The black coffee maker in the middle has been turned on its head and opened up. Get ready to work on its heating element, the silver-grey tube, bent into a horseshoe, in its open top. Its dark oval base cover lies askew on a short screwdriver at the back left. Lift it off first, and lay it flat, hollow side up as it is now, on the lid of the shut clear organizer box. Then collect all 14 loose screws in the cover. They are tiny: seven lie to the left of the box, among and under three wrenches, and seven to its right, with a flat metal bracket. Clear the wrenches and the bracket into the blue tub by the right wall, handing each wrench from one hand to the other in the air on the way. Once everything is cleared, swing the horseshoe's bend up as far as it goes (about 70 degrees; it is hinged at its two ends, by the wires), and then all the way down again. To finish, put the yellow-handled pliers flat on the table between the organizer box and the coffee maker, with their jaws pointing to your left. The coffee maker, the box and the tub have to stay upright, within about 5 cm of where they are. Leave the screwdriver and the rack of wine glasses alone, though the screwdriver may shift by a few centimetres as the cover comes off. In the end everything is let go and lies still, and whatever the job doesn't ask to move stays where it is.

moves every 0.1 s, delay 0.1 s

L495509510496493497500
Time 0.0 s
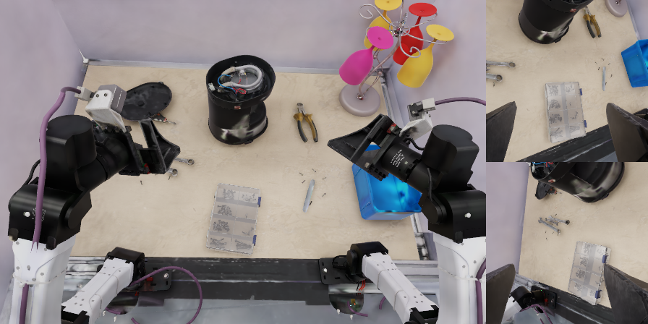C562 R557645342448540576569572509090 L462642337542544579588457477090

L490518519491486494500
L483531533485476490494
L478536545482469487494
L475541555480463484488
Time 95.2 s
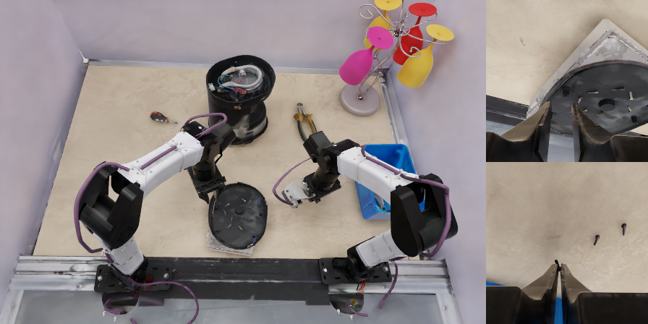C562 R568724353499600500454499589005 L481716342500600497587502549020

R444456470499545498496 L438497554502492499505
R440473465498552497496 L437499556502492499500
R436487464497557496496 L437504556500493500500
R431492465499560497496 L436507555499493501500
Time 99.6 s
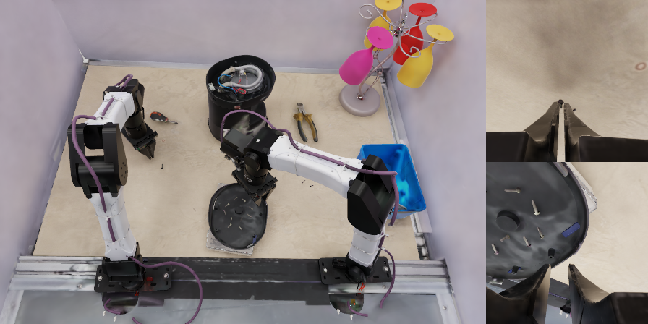C562 R524715339498600501585501553020 L434727378497600498573504568003

R542503522497551498500 L571444446501513495498
R541503523498551499500 L581463435499513494498
R540503523499551499500 L581483429497511495498
R538503524499551500500 L578492430496509495498
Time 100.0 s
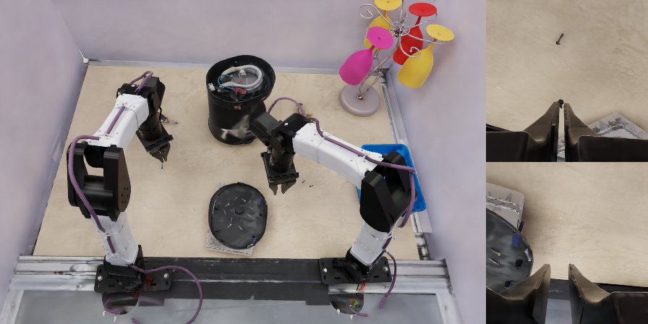C562 R537716347500600499600500507020 L453715362496600501584503555003

R537505525500551500500 L577493434498507495498
R537507525500551500500 L577491437499507494498
R536512525500552500500 L576492437500506494498
R535516525500552500500 L575494436499505494498
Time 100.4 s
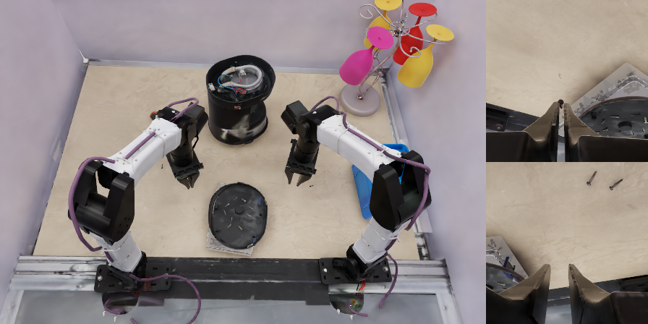C562 R549717355501600499592499460020 L475715344495600500591504542003

R530527523500542500500 L566504441498502494498
R527537521500533500500 L558513448498500494498
R517543515500520500500 L539519465498496494498
R510547511500512500500 L527522478498495494498
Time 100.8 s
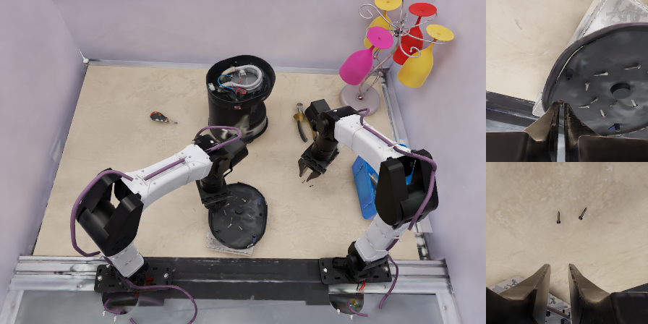C562 R558724361500600500572500431020 L491719329495600501594504534003

R504543507499507500500 L517515488497494495498
R502535505499504500500 L514509490497496495498
R502523504500504500500 L512502491496497495498
R503516502499504500500 L510500489496498496498
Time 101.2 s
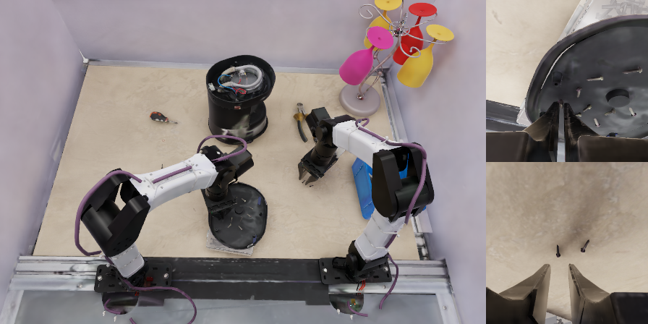C562 R558732363500600501570501429020 L493723329497600503593502538003

R504513499498504500500 L508499488495499497498
R504511498497503499500 L508499487495499497498
R505511497497503499500 L507499488495499497498
R505511496496503499500 L505499489496500498498
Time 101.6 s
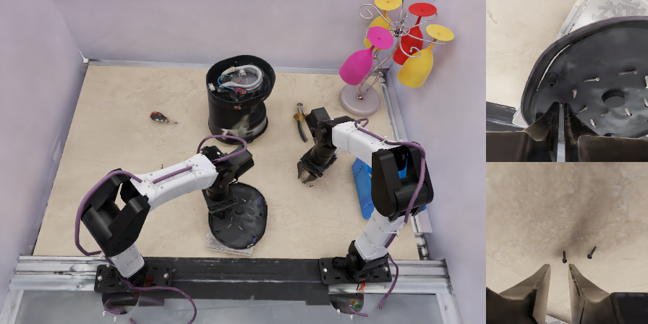C562 R557733364499600502570502429020 L494723328498600502592501539003

R505510496496503499500 L503499492497500499498
R503507496497502499500 L501499495
R501503498
hold
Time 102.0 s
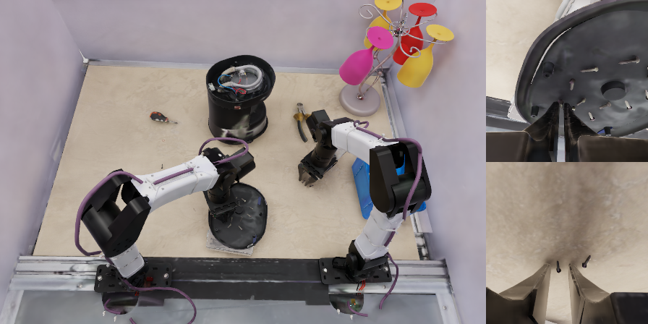C562 R559736363500600499568499427020 L495723326500600500592500539003

hold
hold
R499500500500500500480 L499499500500501500518
R500501500500500500480 L499499500500501500518
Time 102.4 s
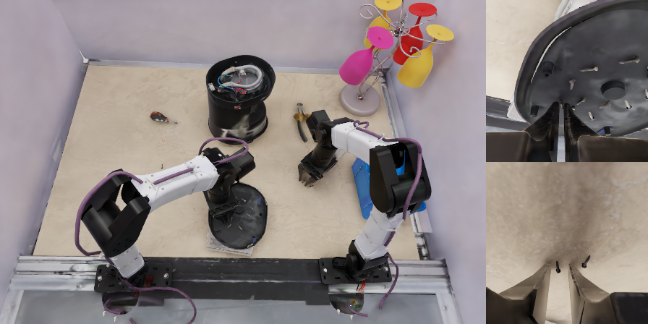C562 R559736363500600499568499427013 L495723326500600499592500539004

R499501500501500500488 L499498500500501500515
R499502501 L499497500
R498500503 L497488502
R498498505 L496479505
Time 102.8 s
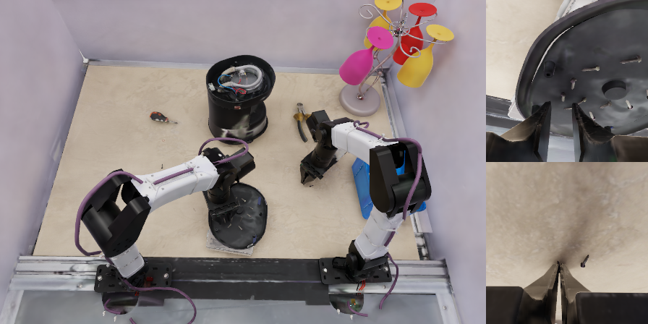C562 R559736362500600498568498427004 L495723326499600499592501539019

R498489505 L485475516501502499500
R499479505 L477471529502505498500
R496461503501498500498 L461476544502509497500
R492443501501495501498 L450481552502513498500
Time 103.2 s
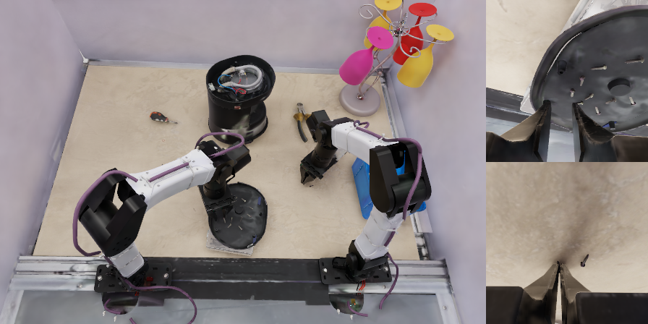C562 R559734362501600498568498426004 L489718331498600497592503539019

R477433486502489501498 L442488558503517498506
R464430469502483501498 L439493560502521498506
R450445449500479500498 L436498563502523499505
R444462441499479500498 L435501565501525499500
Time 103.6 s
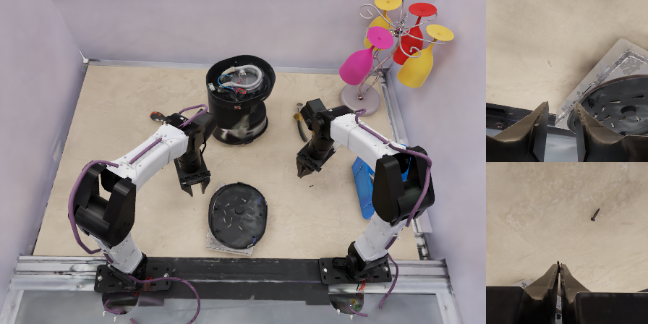C562 R549718358500600501577501437004 L470716348500600498595501531025

R443478439499480499498 L436506564502525499500
R443485441499482500498 L437509563502525499500
R442488444500483500498 L447522552502521500500
R442491447501484501498 L456533543502517500500
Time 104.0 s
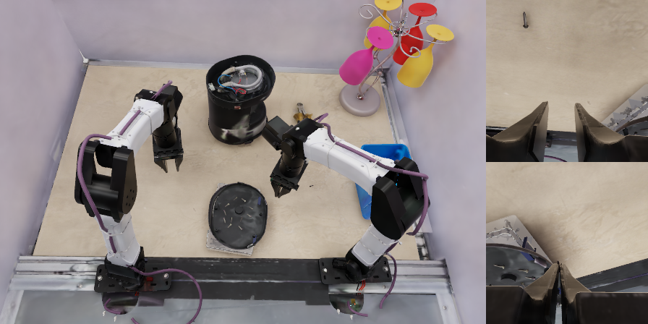C562 R530716338501600499591498458004 L451720366500600497599500516025

R448500456501487501498 L472540529503513500500
R454512464500491501498 L484540523505509499500
R471520480500496501498 L491533519506506499500
R480521493 L494527514505504500500
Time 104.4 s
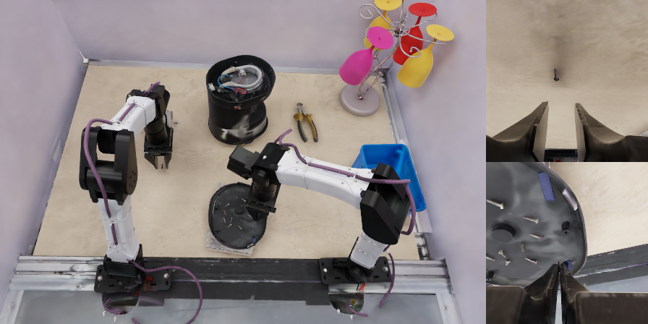C562 R517720323503600498596497472004 L445731369501600495600500506025

R488513501502501503498 L494518513504502500500
R494507501 L494511511504501500500
R496502502 L494506509504501500500
R498500501 L494505507
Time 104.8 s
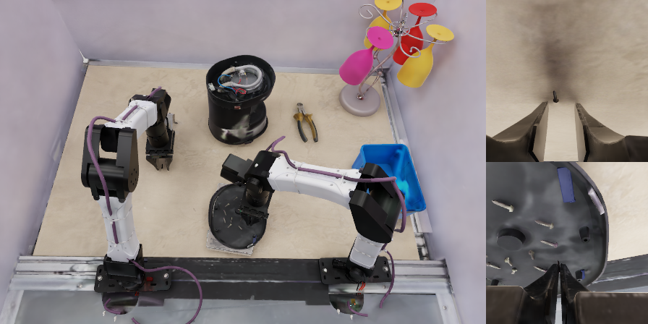C562 R514723324500600500595500470004 L445734371501600497600499505025

L494504506
L494503507
L494502506
L496502504
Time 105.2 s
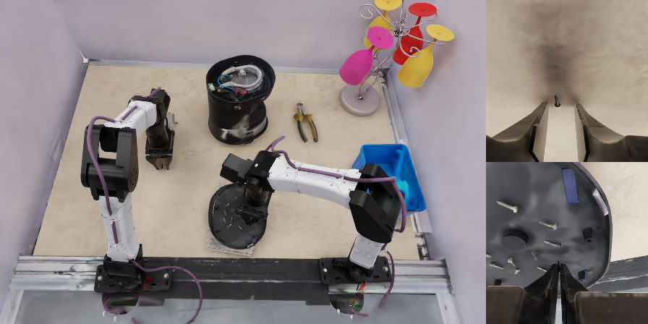C562 R514723324500600500595500470004 L444735372501600499600499505025

L498502502
hold
hold
hold
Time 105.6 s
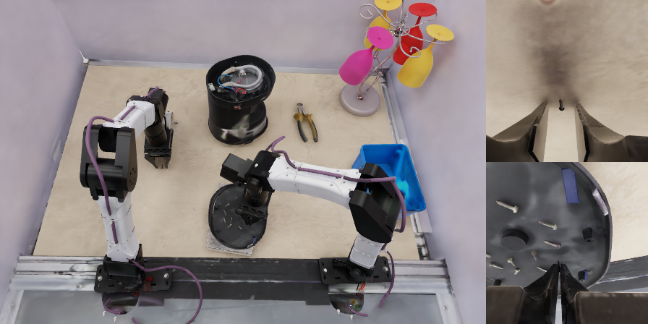C562 R514723324500600500595500470004 L444735373501600500600499504025

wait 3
R501499500500500499518 L500501499499500500475
R500499500500500499518 L500502499499500500475
R500498500500500499515 L500502499499500500483
R500496500 L500502499
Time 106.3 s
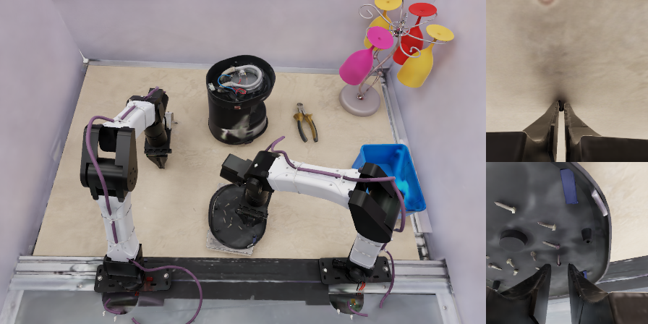C562 R514723324501600499595499470020 L444735373501600499600499504004

R501487502 L500501501
R501479504 L500499503
R512474512503505500500 L500489503
R523472520505510499500 L500479503
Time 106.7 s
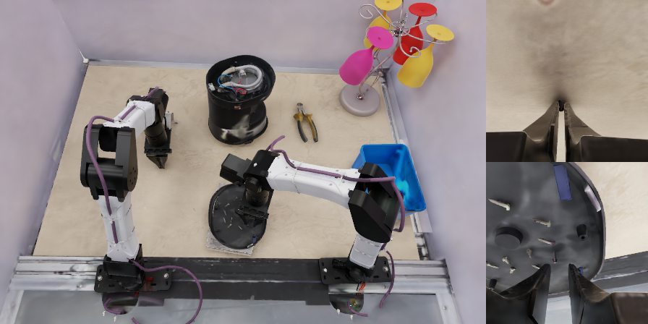C562 R515721324502600499595497470020 L444735373501600499600499504004

R541477530508519496500 L503460500
R553479539511527494500 L507442498
R565486544514533490506 L522434482
R574495545515537487506 L535430466503499500497
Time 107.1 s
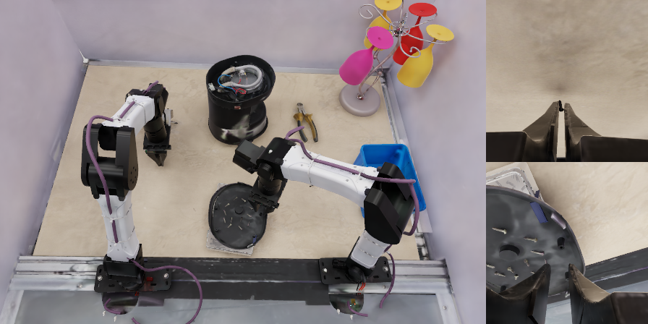C562 R526716334507600506587496451021 L444728373501600496600499504004

R577499546515539486505 L552441449504499500497
R579500548516540485500 L561457438503498500497
R575506547517539486500 L561477431500496500497
R572512544517538486500 L559488433500494500497
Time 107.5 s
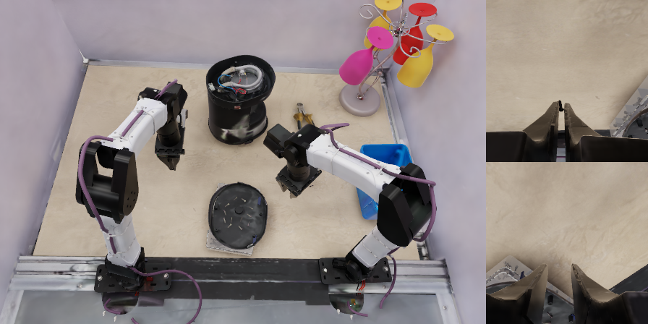C562 R548717349525596511561493421025 L461715357500600498600500499004

R557525534514527489500 L559490437501493499497
R542534531512518493500 L560489440503492499497
R524538523509509497500 L561490442505492498497
R513540518507504499500 L561493442504491497497
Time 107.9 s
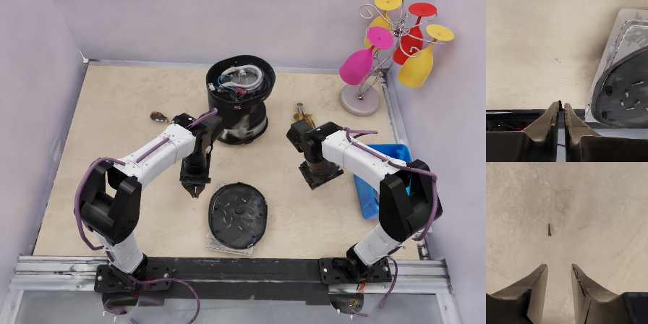C562 R563726355537592511540495409025 L480715337498600496600502496004

R506532514506502500500 L552503449504490497497
R503524512506501500500 L546511458504490497497
R502513511505500500500 L531517476504490496497
R503507509504500500500 L520520489503491496497
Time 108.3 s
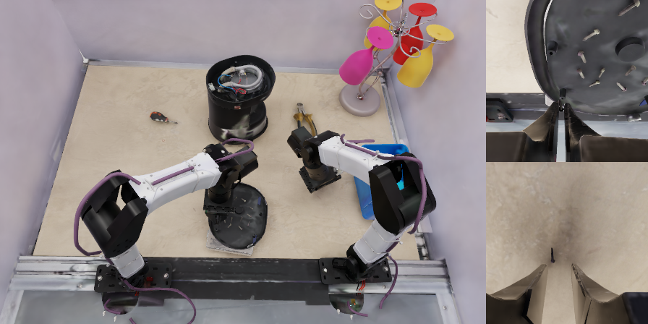C562 R564734357537592513539497408025 L493719320496600496600504497004

R505504506503500499500 L512514500503492496497
R506503504 L509507503502493497497
R507503502 L508500503502495497497
R507503501 L507497502502496497497
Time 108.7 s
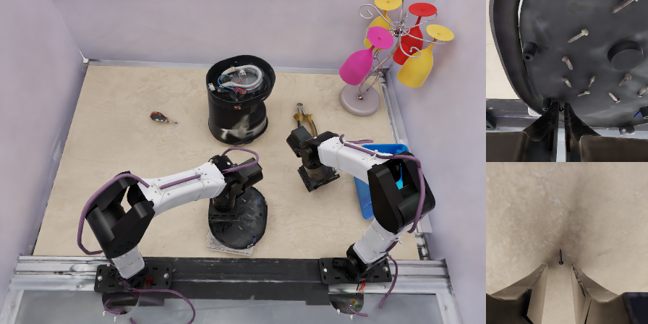C562 R563734359536592515539500408025 L495723320497600497600503502004

R506503501 L505496501502497497497
R505502501 L504496501502497498497
R505502501 L503496500501498498497
R505502500 L502496500
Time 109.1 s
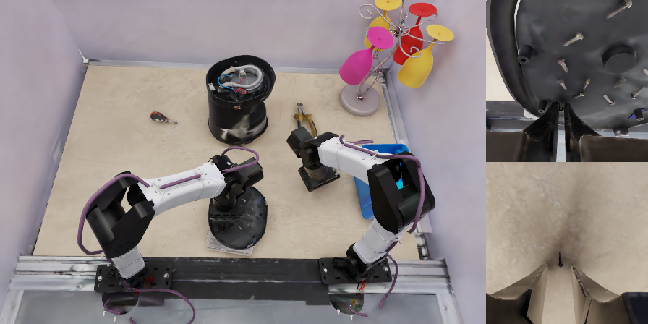C562 R563734359536592515539499408026 L495723320498600498600502504004

R505502501 L501496500
R505502501 L501496500
R505502501 L501497500
R505502500 L501497500
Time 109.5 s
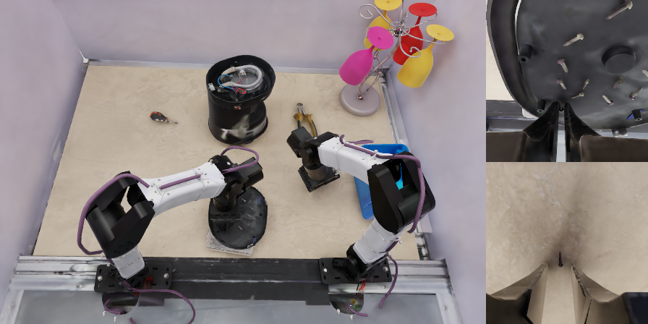C562 R563734359536592515539499408026 L496723320499600498600501505004

R505502501 L501498500
R505502500
R505502500
R505502500
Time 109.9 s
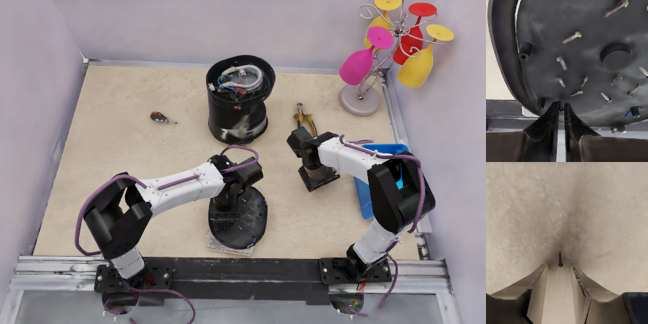C562 R563734359536592515539499408026 L496723320500600499600501505004

R505503500 L500500499500500500517
R505504500 L500499499500500500517
R505506500500501499475 L500498500500500500515
R505507500500501499475 L500497500
R504507500500501499483 L498486500
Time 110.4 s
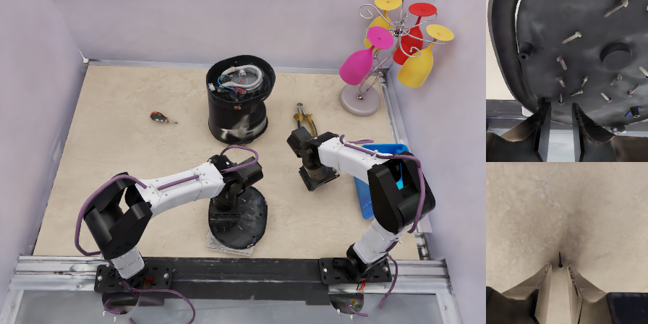C562 R564734359537592515540499408003 L496723320500600499600500505019

R503505500 L497474500
R502503501 L480463505
R501502503 L463456510
R501492503 L435465514
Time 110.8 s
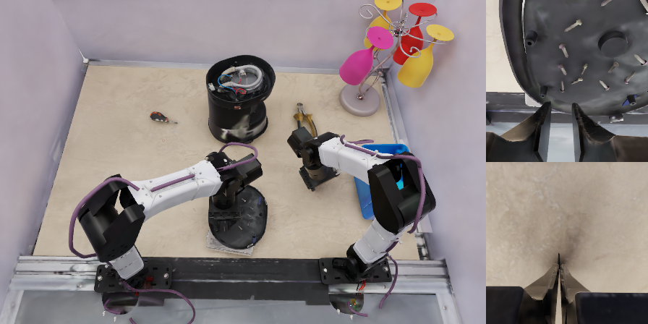C562 R564734359537592515540499408003 L493715322502600500600498506019

R501481503 L417477516499502502500
R496461501500497501498 L408491514497505503500
R491441498498493503498 L404501510495508505500
R471432483495483507498 L407503510495510504500
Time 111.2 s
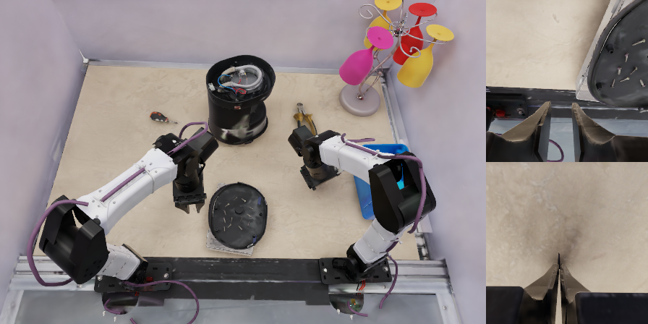C562 R564730359538592514540497408003 L467708329502600502599497515019

R454432466491474511498 L409503511496512503500
R437452445486467512498 L413502511497513502500
R429471434483464513498 L417502511497513501500
R427484431482465513498 L431502509497514501500
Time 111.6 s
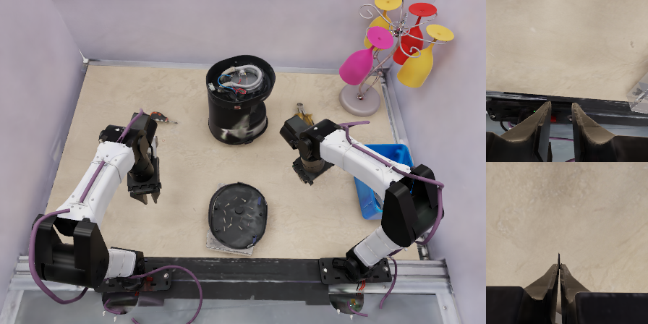C562 R549716350526595518564497423003 L439709334501600502599499516019

R425487432482466515498 L444502509497513501500
R423489436482467516498 L467501509498513500500
R421493437482466515498 L482499508499511500500
R429504442484472513498 L492499506499508500500
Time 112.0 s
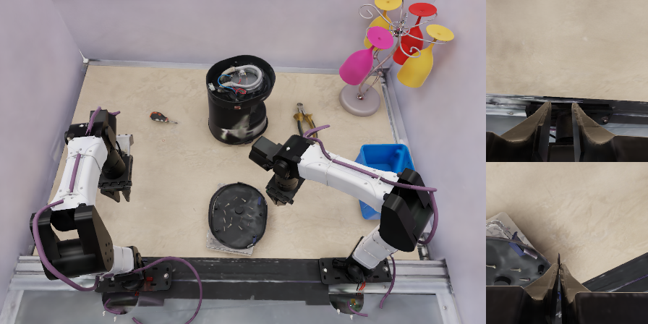C562 R527715330511599509589494455003 L426710334501600500600499509019

R435511449486477512498 L495499506499506500500
R453516465490486511498 L496499506499504500500
R466517480494493509498 L496499505499503500500
R477509490496497509498 L497499504
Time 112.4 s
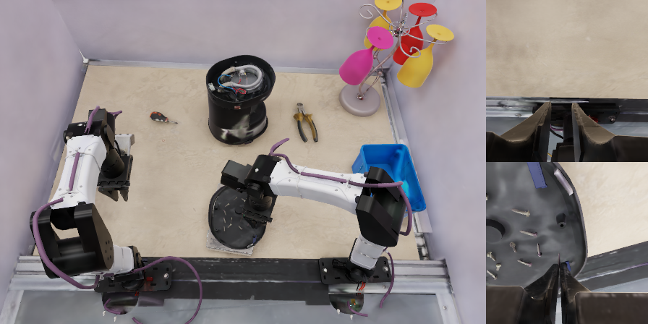C562 R516722321506600503595495469003 L426709336501600500600499505019

R485503491497498507498 L498499501
R490500491496499505498
R491497491496499504498
R493497490496499503498
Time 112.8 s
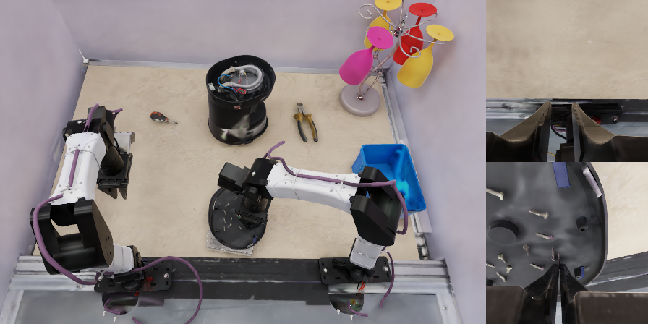C562 R514723321503600503595499469003 L425709336501600500600499504019

R494497490496499503498
R494497491496499502498
R495497493497499502498
R497498496
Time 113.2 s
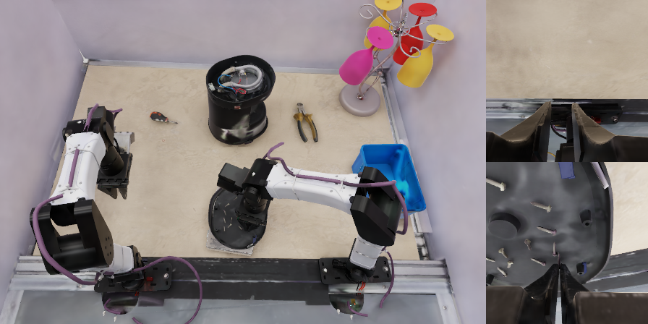C562 R513723319501600500595499469003 L425709336501600500600499504019

R498498499
R499498500
R499498501
R499498501
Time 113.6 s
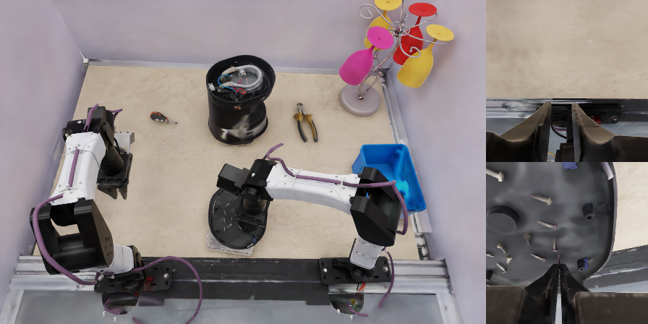C562 R512723318500600499595500470003 L425709336501600499600499504019

R499499501
R499498501
R499498502
R499499502
R499499502
R500499501
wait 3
R501499501501500499518
R501499501501500499518
R501498501501500499515
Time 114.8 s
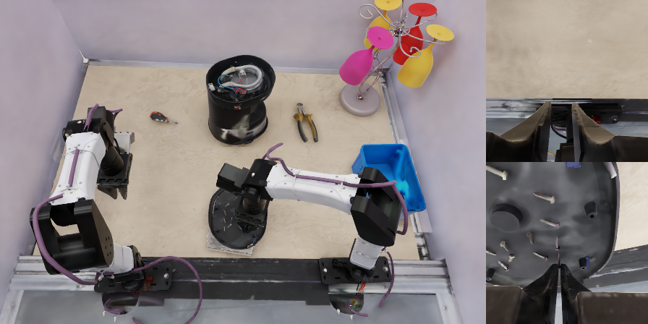C562 R512722319500600499595500470019 L425709336501600499600499504019

R501498500
R502488500
R501477500
R504459505509499498500
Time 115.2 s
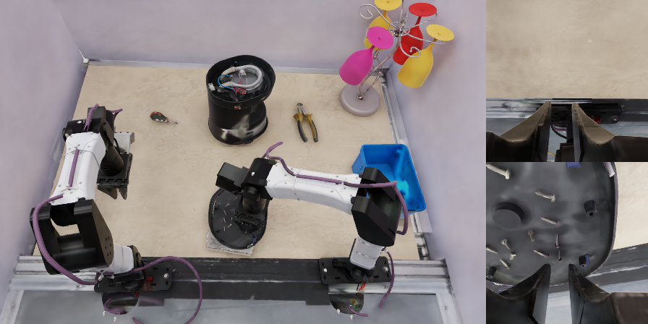C562 R512720319500600500595500470020 L425709336501600499600499504019

R508444509517499495500
R519433521529499492506
R528424534537500490506
R541427551543501488507
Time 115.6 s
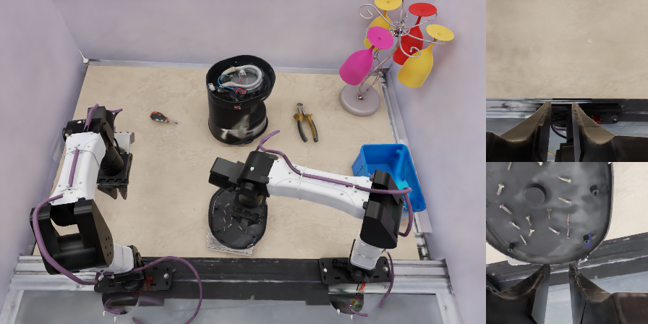C562 R511704323503598520597502475025 L425709336501600499600499504019

R549432562545502486500
R553438569547502485500
R553439572548501485500
R550437574548499486500
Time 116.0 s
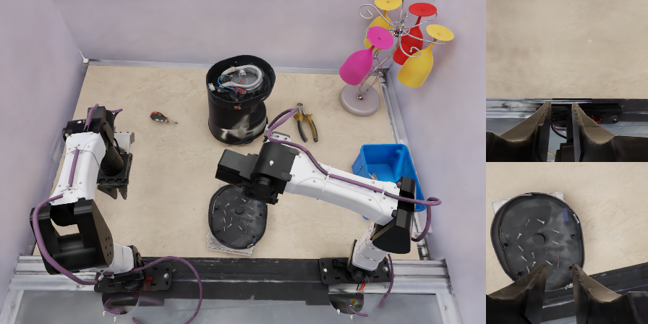C562 R521687338513582556597502476027 L425709336501600499600499504019

R548434576549499487500
R542443567544499488506
R533451558539499489506
R521460549532500492507
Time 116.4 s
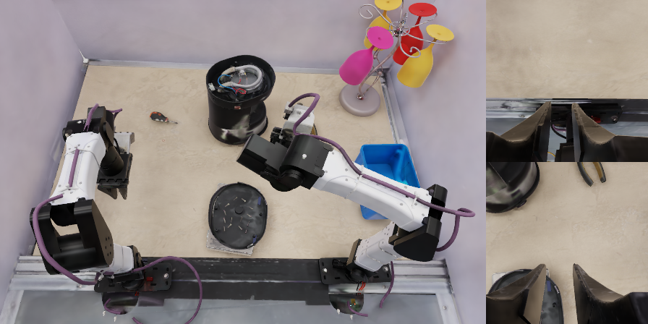C562 R534672356518553583598500479032 L425709336501600499600499504019

R514465543528500494500
R509469539525501496500
R508472536523501497500
R505472533521501498500
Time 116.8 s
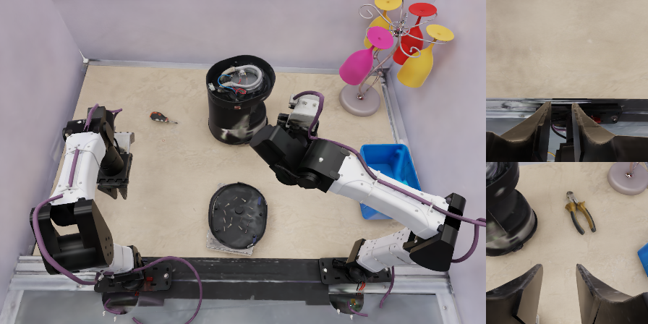C562 R537666367519534592598496481035 L425709336501600499600499504019

R504473532520501499500
R501473538518502501500
R499475544517502502500
R488479560513502503500
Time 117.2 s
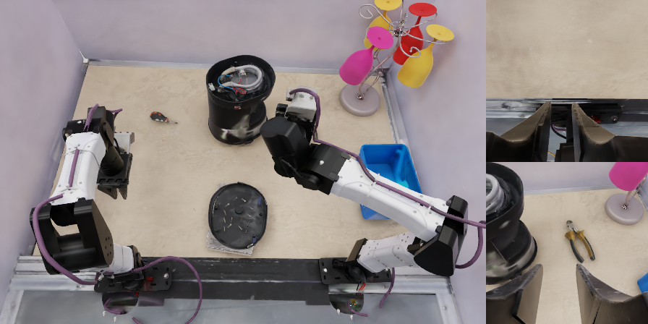C562 R538661377520520596598496480035 L425709336501600499600499504019

R474490572509500502500
R461500579505498502500
R455498579505497504500
R461491567506496506500
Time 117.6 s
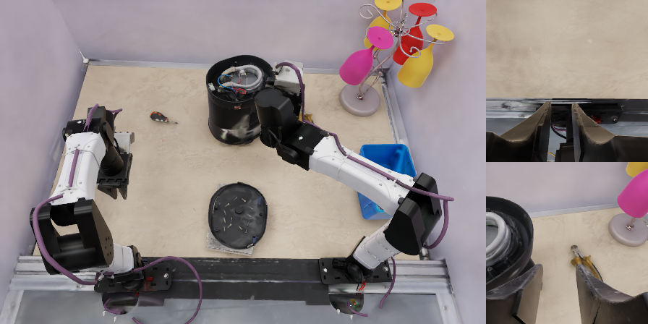C562 R530664399524517596597492477035 L425709336501600499600499504019

R466488558506497507500
R477495540503497507500
R485502529500498507500
R491512519496498506500
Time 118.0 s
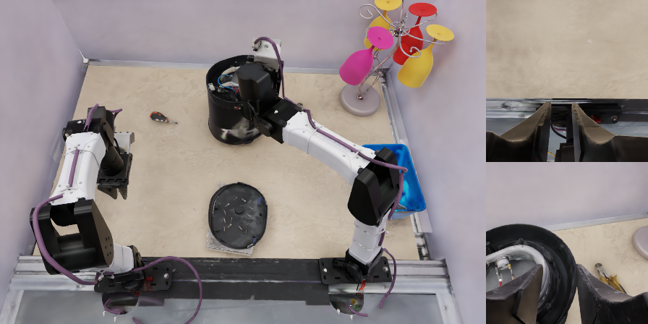C562 R521664413522517596598495479035 L425709336501600499600499504019

R493518517494499506500
R494521515494499506500
R495524513493500506500
R497521510494500506500
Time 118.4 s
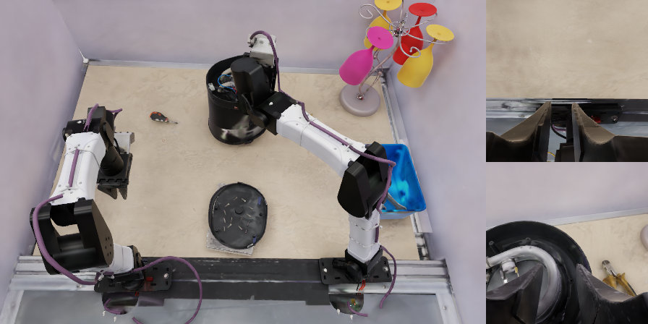C562 R519671416521524595598494480035 L425709336501600499600499504019

R498515509496500507500
R500508507498500506500
R500507506499500505500
R500506506500500504500
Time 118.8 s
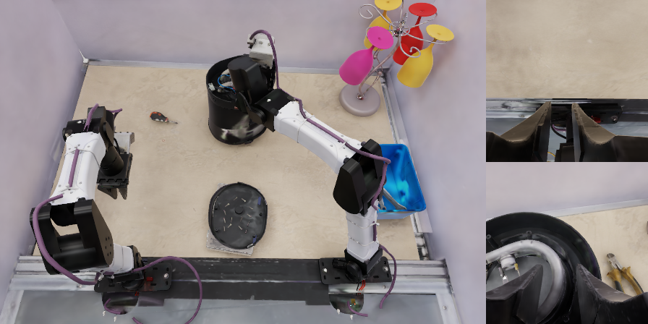C562 R518673417520528594598496480035 L425709336501600499600499504019

R500506506500500504500
R500506506500500503500
R500506506500500503500
R501505505
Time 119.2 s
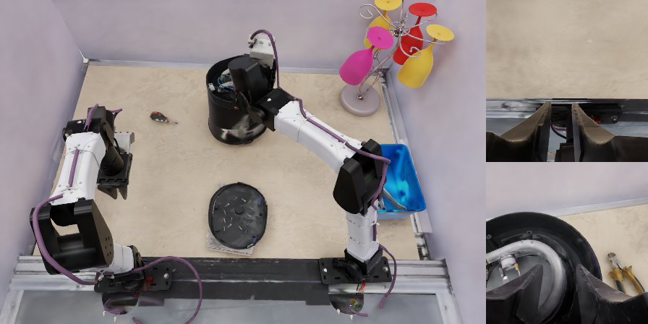C562 R518673417520528594598497480035 L425709336501600499600499504019

R500505504
R500504503
R500503502
R500503501
